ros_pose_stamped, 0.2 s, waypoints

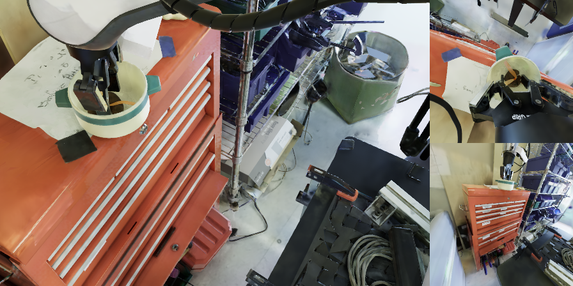R 664 98 36, 0 0 -100, -47 88 0, 49. Camera 267 393 544, 33 -50 -80, -84 -55 0
pose: {position: {x: 0.6638, y: 0.0975, z: 0.0362}, orientation: {x: 0.243, y: -0.970, z: -0.001, w: 0.001}}
gripper: {position: 0.0489}

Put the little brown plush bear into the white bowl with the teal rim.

pose: {position: {x: 0.6640, y: 0.0975, z: 0.0740}, orientation: {x: 0.243, y: -0.970, z: -0.001, w: 0.002}}
gripper: {position: 0.0613}
